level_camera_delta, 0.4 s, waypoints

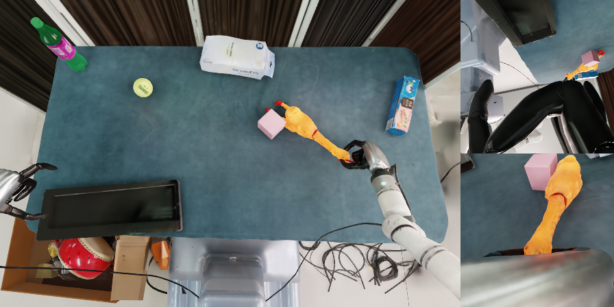R 348 837 201, -79 55 27, 42 16 89, 24, tips -15 96 115, -31 118 140, -31 76 88, -43 82 70, -59 83 59. L -457 632 66, 76 65 -3, 18 -16 97, 104, tips 31 65 137, 45 159 139, 41 79 87, 54 82 72, 65 80 56. Camera 899, -2 97 25, 100 2 0

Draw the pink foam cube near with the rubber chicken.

R491497482500495500476t500500500i500500500
